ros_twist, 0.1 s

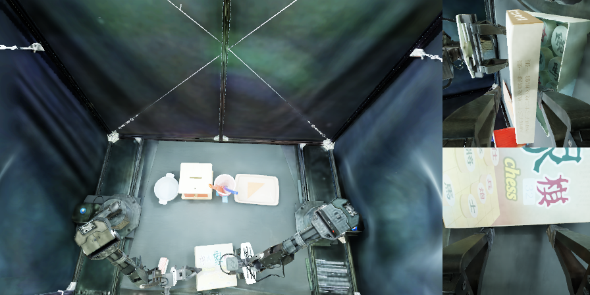R -189 -93 27, -7 44 -89, 99 14 0, 61. L -217 70 71, 15 -95 -29, -5 29 -96, 39. Camera -209 -6 1229, 44 0 -90, 3 -100 2

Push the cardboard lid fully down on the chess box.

right_twist: {linear: {x: -0.002, y: 0.061, z: -0.001}, angular: {x: 0.00, y: 0.00, z: 0.00}}
right_gripper: {position: 0.061}
left_twist: {linear: {x: -0.021, y: 0.148, z: 0.003}, angular: {x: 0.39, y: 0.09, z: -0.03}}
left_gripper: {position: 0.039}
